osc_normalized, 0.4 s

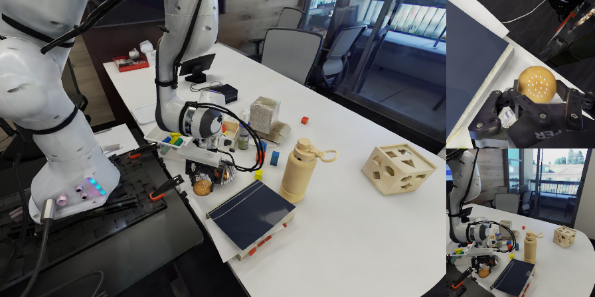R 297 -96 65, -30 -20 -93, -58 82 1, 72. Camera 81 -543 684, 43 62 -66, 82 -57 0

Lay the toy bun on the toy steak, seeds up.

[0.280, 0.132, 0.023, 0.000, 0.000, 0.000, 0.27]
